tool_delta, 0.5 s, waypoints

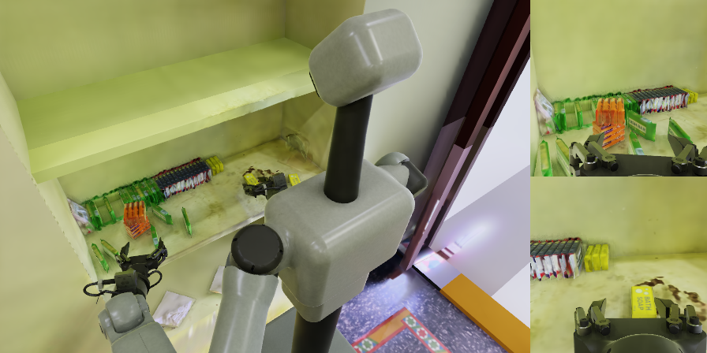R -49 880 965, -47 42 78, 86 0 52, 69. L -344 801 621, -18 27 95, 98 0 19, 89. Camera 926, 0 66 75, 100 0 0

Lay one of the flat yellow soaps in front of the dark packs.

R495520502494499502499 L500500500500500500501
